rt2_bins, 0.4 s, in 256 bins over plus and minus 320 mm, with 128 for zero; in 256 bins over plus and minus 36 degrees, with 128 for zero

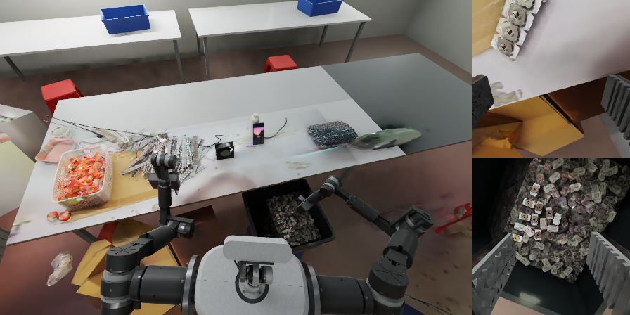R 491 -318 -25, 17 16 -97, 68 -73 0, 51. L 485 429 86, -2 -1 -100, -1 -100 1, 80. Camera -119 50 1163, 63 2 -78, 5 -100 2

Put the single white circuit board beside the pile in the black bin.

0 128 128 143 128 128 128 95 128 128 128 128 128 128 0
